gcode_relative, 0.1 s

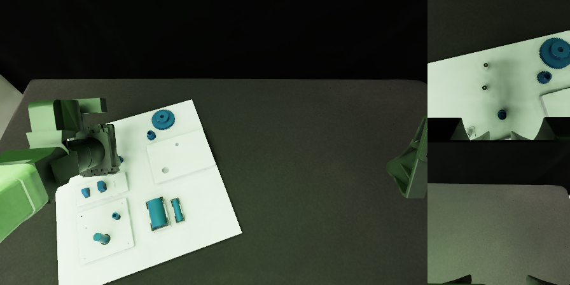R 336 -252 232, 73 -1 -68, -1 -100 1, 74. L 421 284 49, 57 5 -82, 9 -100 0, 28. Camera 201 32 567, 47 3 -88, 1 -100 -2

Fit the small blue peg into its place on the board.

T2 G91 G1 X-0.4 Y0.2 Z-0.7 A0.0 B0.0 C0.0 S28.2
